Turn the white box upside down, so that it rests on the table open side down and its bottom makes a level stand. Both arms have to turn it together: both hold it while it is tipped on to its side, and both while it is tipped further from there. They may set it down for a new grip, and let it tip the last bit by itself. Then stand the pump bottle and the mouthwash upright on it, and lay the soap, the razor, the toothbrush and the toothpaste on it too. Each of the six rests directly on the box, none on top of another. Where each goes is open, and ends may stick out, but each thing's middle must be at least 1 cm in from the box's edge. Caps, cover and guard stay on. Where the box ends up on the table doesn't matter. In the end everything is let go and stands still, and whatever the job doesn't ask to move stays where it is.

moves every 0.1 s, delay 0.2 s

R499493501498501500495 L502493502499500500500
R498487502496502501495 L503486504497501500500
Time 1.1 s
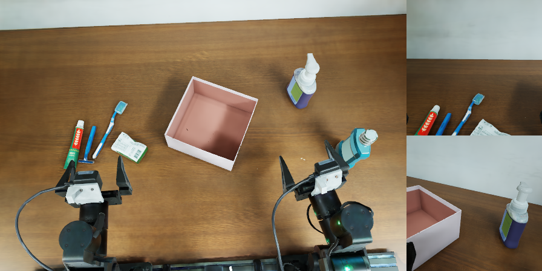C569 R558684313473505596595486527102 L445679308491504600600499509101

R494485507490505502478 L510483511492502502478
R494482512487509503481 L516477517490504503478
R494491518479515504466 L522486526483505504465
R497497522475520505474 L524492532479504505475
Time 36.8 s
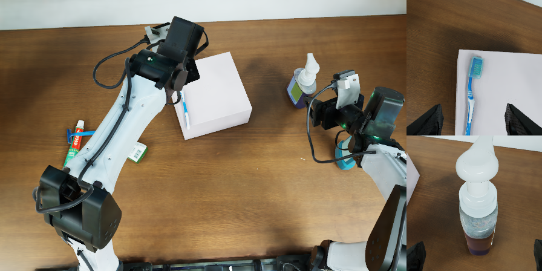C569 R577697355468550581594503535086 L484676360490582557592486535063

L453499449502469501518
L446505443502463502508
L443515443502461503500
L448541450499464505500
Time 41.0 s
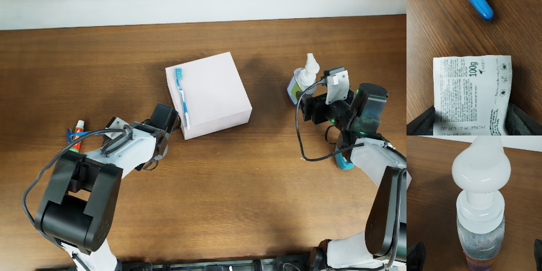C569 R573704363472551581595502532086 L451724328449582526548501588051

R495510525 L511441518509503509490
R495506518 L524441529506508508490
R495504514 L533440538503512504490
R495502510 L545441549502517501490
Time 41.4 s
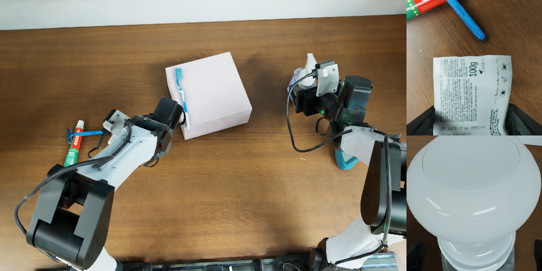C569 R572708370474551582596502529086 L453708330445577531551502586051

R496500508 L551449553500520500490
R496500507500500501491 L558471555496524501490
R496500507500500501491 L563487556493527501490
R495500508500500501486 L567502556491530500490
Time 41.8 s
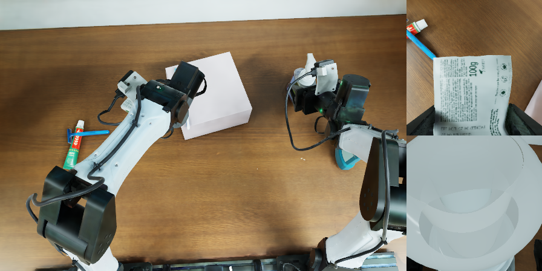C569 R572709370475551582596502528082 L468686347452576544565497576051

R495500508501500500490 L570510556491532500490
R496500508500500500485 L568513553491531500490
R496501505500500500490 L566515550492530500490
R498501503500500500460 L554517540496525501490
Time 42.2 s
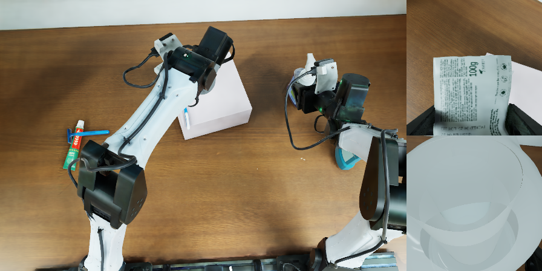C569 R572709371475551582596502528063 L489685367466578552583499555051

R498502501500500500460 L543520531500521501490
R499502501500500500460 L528523519497516501490
R499502501499500500460 L520525515495512500490
R500494500499500500460 L511512510497508498490
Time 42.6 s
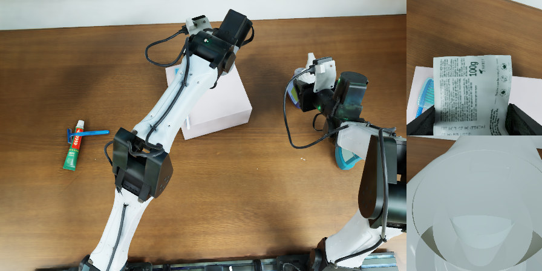C569 R571708372475551583596502528048 L502688379477579558593500537051

R500486499 L505500506500506496490
R500468498 L503519505498504497490
R500451496 L498542502493503500490
R494428499505500500490 L497532501494502500490
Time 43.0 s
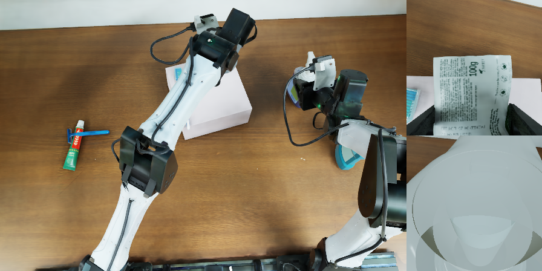C569 R571708372475554580596503528048 L505693381481580558595499532051

R490405507510499499490 L498519502496502500490
R481396514514499499490 L501512502
R476400515515499499490 L501512502
R479423510511500500490 L501512502
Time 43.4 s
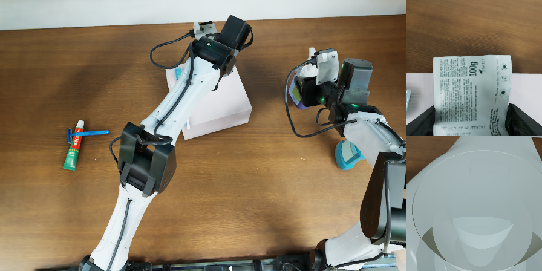C569 R568694371475559577596505527048 L504698381481581555595501532051

R485443506508500500490 L501512502
R495457503508501500490 L501512501
R500462502509501500490 L500511501
R501466501508501500490 L500510500
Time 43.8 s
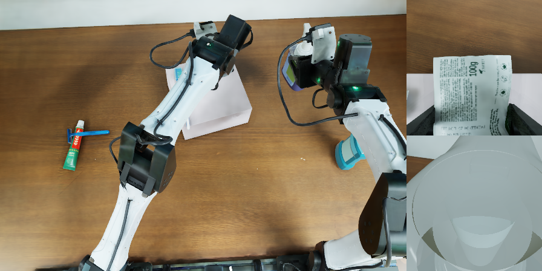C569 R562682373474557578596504529048 L504698381482582555595500530051

R500466501508500500490 L500507500
R500465501508500500490 L500502500
R499465501509500500490
R499468500508500500490
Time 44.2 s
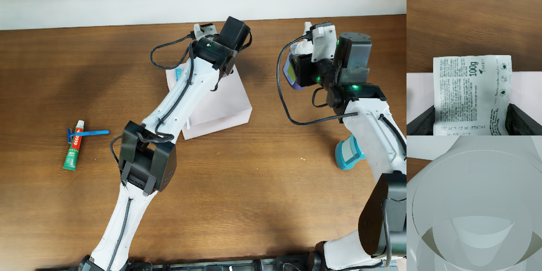C569 R562682374476557578596503527048 L504701381483583554595501530051

R499477500506499500490
R500489501503499500490
hold
R500503500
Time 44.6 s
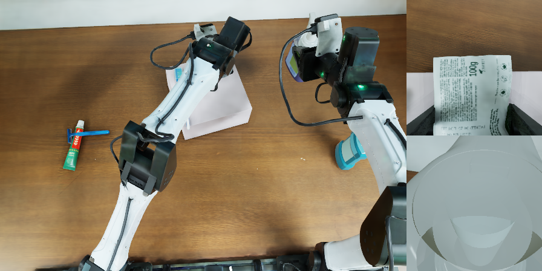C569 R562673374476551582596501527048 L504701381482583553595501530051

R500503500
R499503500
R500503500
R500503500
R500503500
R500503500
R500503500
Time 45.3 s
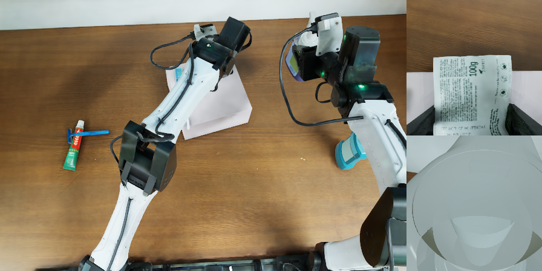C569 R562673374475551582596502528048 L504701381482583553595501530051

R500503500
R500503500 L500497501501500500518
R500503500 L500495501501500500518
R500503500 L500489500502500499515
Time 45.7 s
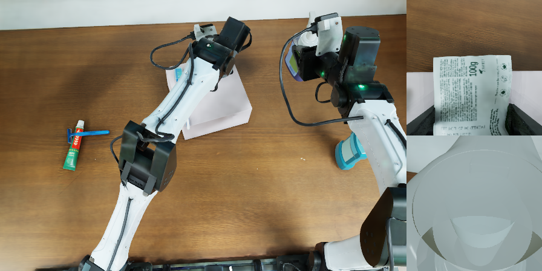C569 R562672374475551582596502528048 L504701381482583553595501530052

R500503500 L500482500503500498500
R500503500 L499453499508500496500
R500503500 L498424497513500493500
R493502502 L496400495517500490500
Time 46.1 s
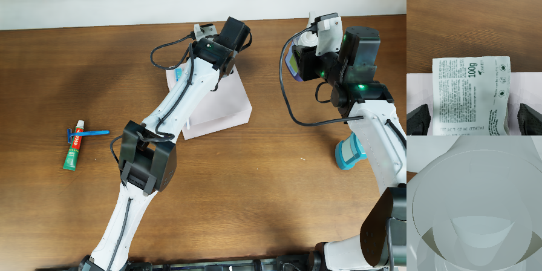C569 R562672374475551582596502528048 L504701381483582554595501530067

R485502504 L495388492520500489500
R468496508 L479408483516491489492
R456489511 L464435475510484490492
R443487515500503501490 L444477469500471491485
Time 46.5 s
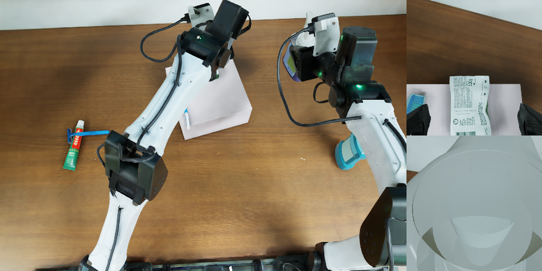C569 R557673374474552581595501530048 L503672380490573567595486529064

R437489517500505501490 L431504465494462492489
R435498518500506501490 L425514462492456491491
R437504518499507500490 L424509461494453490500
R450509516499508500490 L424501460496452490500
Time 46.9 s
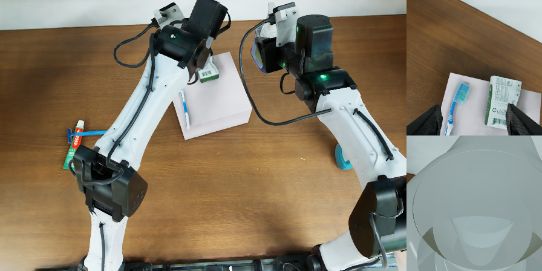C569 R533669378469550580593501536048 L482674369473580554580487559047

R461510515499509500490 L425496460498452491500
R482513511500509500490 L429508462498453492500
R496515510501509500490 L433523463497455493500
R505516508501508500490 L440542463495458493500
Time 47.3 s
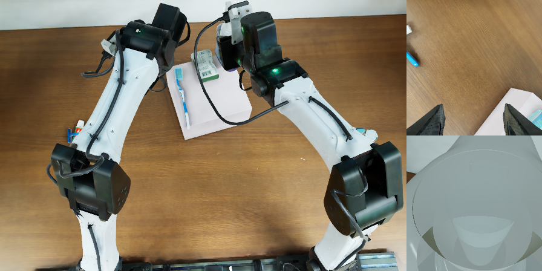C569 R516674381469552579593501536048 L459678357458586530547492588045

R509522505500507500490 L446553463493462493500
R510530501497505499490 L459552470496469494500
R511538499496504498490 L470548478499476495500
R511537499496504498490 L485539485500485496500
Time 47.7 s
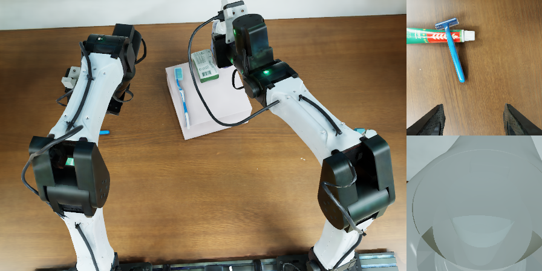C569 R514675384471548583594502533048 L437695345454589502505501600045

R511535500496504498490 L495531490499492497500
R511526500496504498490 L502518495499496498500
R510522499496504498490 L504510496499498498500
R510518499497504499490 L503507497
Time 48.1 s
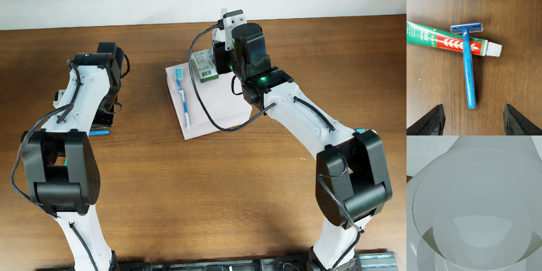C569 R514682384471549582595502532048 L430707341456590495490500599045

R510515499497504499490 L503507496
R510515499497503499490 L503505497
R510514499497504499490 L503505497
R509512500497503499490 L502504498
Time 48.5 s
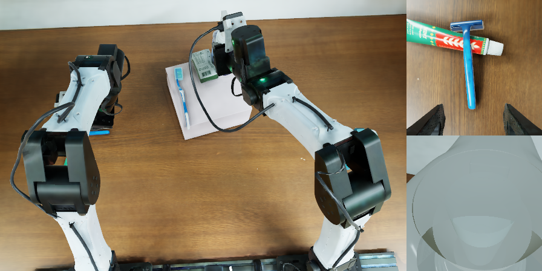C569 R515684384471549582595501532048 L430708341457590495490500599045

R506507501498503499490 L502504497
R505505501 L501503498
R505505501 L501502498
R504505500
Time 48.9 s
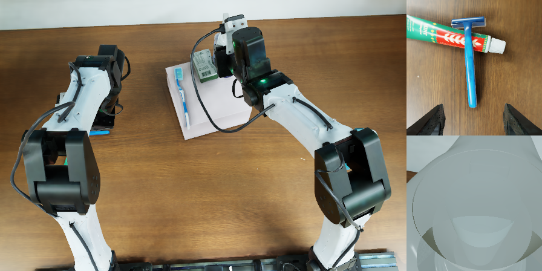C569 R516685384472551582595502531048 L430708341458591495489500599045

R504505500
R503505500
R503504500
R503504500
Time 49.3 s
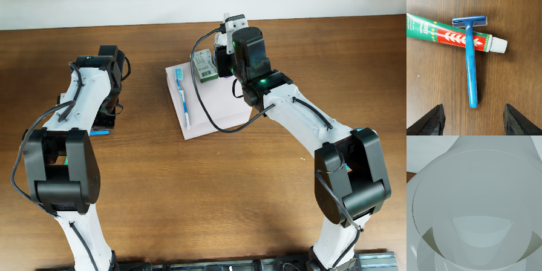C569 R516685384473551582595502530048 L431709340458591494488501599045

R502504500
R502504500
R502504500
R501504500
R501504500
R502503500
R501503500
R501503500
R501503500
R501503500
R501503500
R501503500
R501503500
R501502500500500500530 L496509500500499500500
R501502500500500500530 L493518498
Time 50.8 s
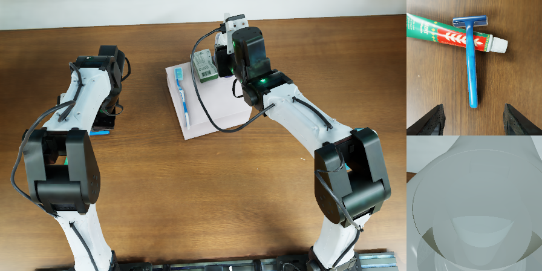C569 R516685384474551582596502530048 L431709340458591494488501599045

R501502500500500500524 L490529497499498500500
R492493498502498502500 L486534496
R492463486506496504500 L487531496
R496434476511496506500 L489525496
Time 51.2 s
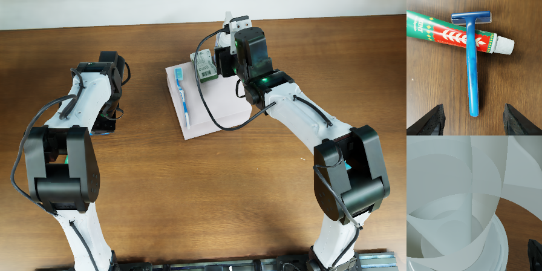C569 R520688385478553582597500526076 L429717340458591494486500599045

R503418459512497507509 L492516499
R507407447513497507509 L494511500
R514420435511499506506 L495506500
R520439429509500505500 L496503500
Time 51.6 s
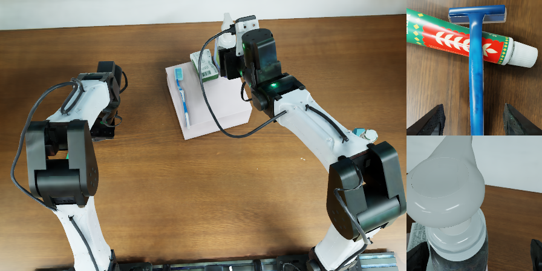C569 R524673375476548585596501526084 L427724339458591493485501599045

R534469432507503504500 L496501501
R546488439506506504500 L496500502
R553499442505508504500 L496500502
R559499445506509503500 L497500502
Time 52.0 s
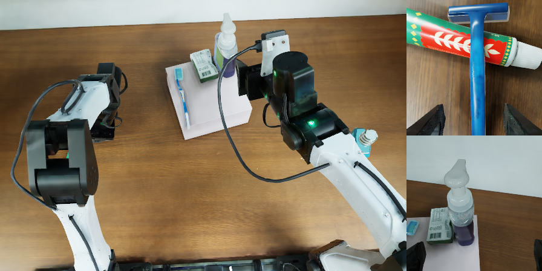C569 R535663353478542588597500524086 L426724338459591492486502599045

R558497445507508503500 L498500502
R556498445507507502500
R552502446505505500500 L499499502
R548505448504502499500
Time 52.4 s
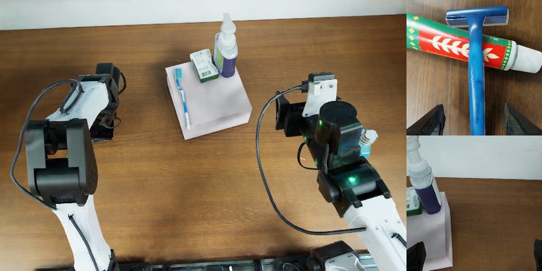C569 R559666335493539592600500508086 L426725338459591492486502599045

R546509451502501498500
R542512453501498498500
R538523457499496501500 L500498501
R534535461498493504500 L500499501
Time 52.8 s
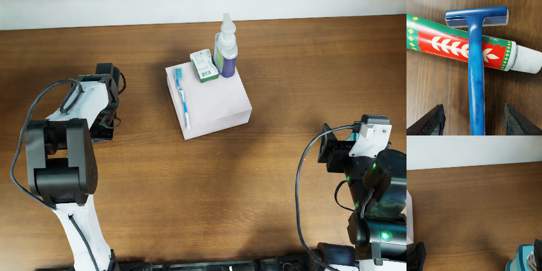C569 R581670319508540591600499492086 L426725338459591492486503599045

R518540473502489503500 L500499501
R506539486508485499500 L500498501
R492527504510484497500
R488516515509486497500
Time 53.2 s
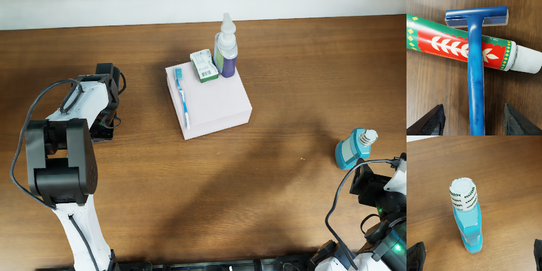C569 R601689303517549586598503479086 L426725338459591492486502599045

R486503515507489498500
R487499510504492501500
R489495506504494501500
R491493506504495500500
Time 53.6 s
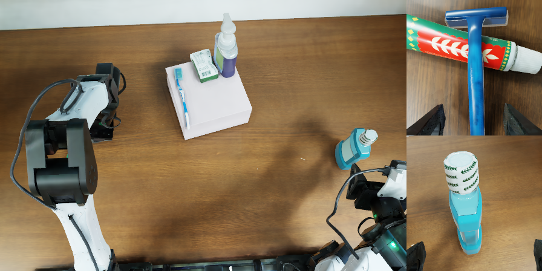C569 R601694305512545588599501486086 L426725338458591492486502599045

R491492505505495500500
R491492505505495500500
R492494504504496501500
R494495503503497501500
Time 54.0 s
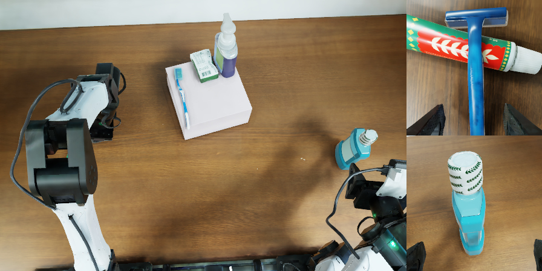C569 R600694306510544589599501488086 L426725338458591492486502599045

R496497502
R498498501
hold
hold
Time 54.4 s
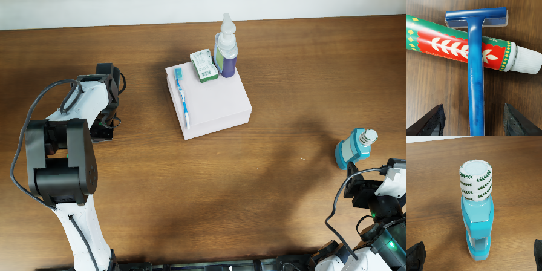C569 R598693307508542591600502491086 L426725338458591492486502599045

hold
R502504507499499499500 L500499501501499500460
R503508515499497499500 L500499501501499500460
R504518524498498501500 L500499500501499500479
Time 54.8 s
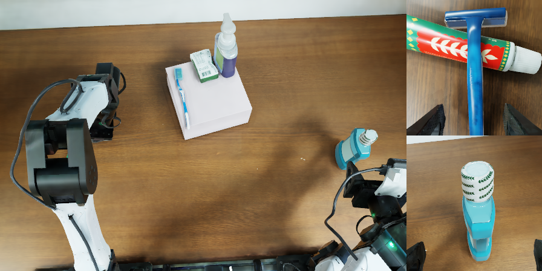C569 R598692307507541591600501492086 L426725339458591492486502599033

R506527529496500503500 L500499500501499500491
R506529528495502504500 L500499500501499500491
R508529526494504504500 L500500500500500500491
R508524519495506503500 L499480503503500502491
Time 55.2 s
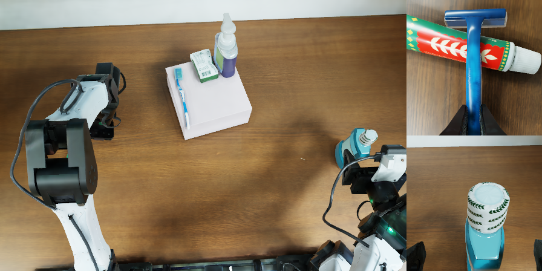C569 R598696319500538592600499501086 L426725339458591492486502599010

R508519514496506502500 L498461506506500505491
R508513508496506502500 L496439505507500508491
R508511504496505501500 L495424505507501511491
R508505501498505500500 L511420505506510509491
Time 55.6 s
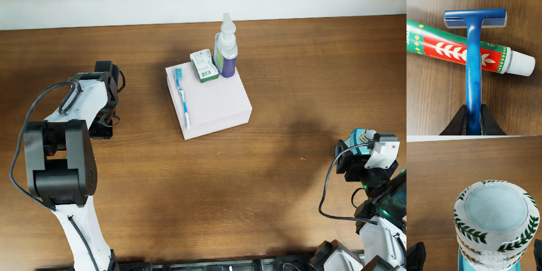C569 R598702325499541591600502500086 L424718338456589493485501599010

R508501500499504499500 L526422504504518506491
R506501500499503499487 L549446504499527502491
R506501500498503499487 L564468507495533500491
R506502500498503499484 L576490506491536499491
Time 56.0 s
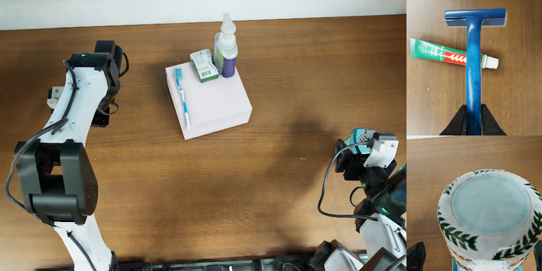C569 R598703325500542591600503499080 L432694340449586504499495600010

R506501500499503499490 L580500505490536498491
R505501500499502499486 L582503505491535497491
R504501501499502499490 L583506504491535497491
R503500501499501500460 L583508503490535497491
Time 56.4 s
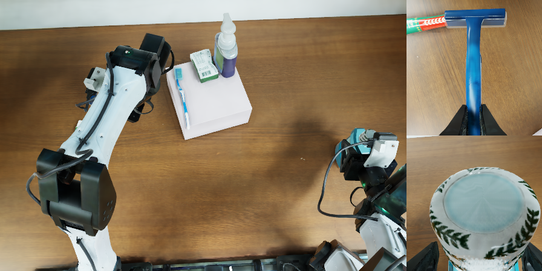C569 R599704325502542591600502497059 L458688344454587520536498593010

R502499501500500500460 L584507502490535498491
R501498502500500500460 L584507502491536498491
R501499502500500500460 L585508502491536498491
R501491501500500500460 L580510501491536498491
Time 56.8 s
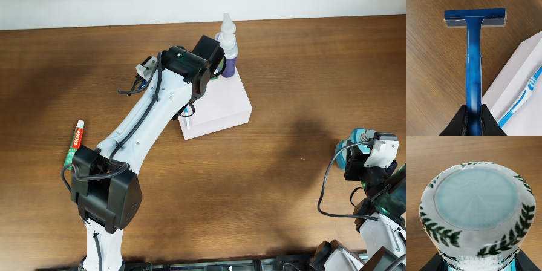C569 R600704325503543590600502496041 L486687348466589532566498575010

R500483501 L575513501491537499491
R500465500 L556519499491533500491
R501448501504499497490 L542523498491529501491
R498425507507499495490 L524523497493521500491
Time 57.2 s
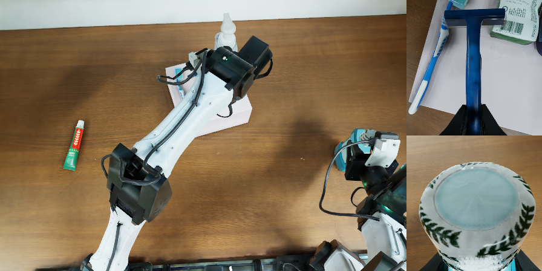C569 R599703323501549587600506495041 L511687350481590538588498548010

R495408512510499493490 L516520500496515499491
R487410516511499493490 L507527496495511501491
R482422517510499494490 L501530494495508502491
R484443514507501496490 L498531493494506502491
